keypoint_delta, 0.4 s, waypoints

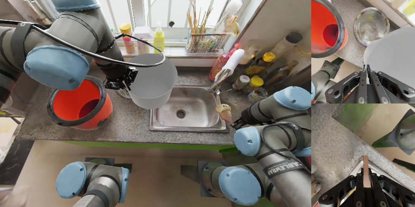R 408 631 176, 0 100 0, -82 0 -58, 18. L -119 424 272, 10 99 3, 87 -10 49, 6. Camera 917, -1 90 43, 100 1 0

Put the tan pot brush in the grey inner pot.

R500499501485500489514500510 L630596506496500498507499501
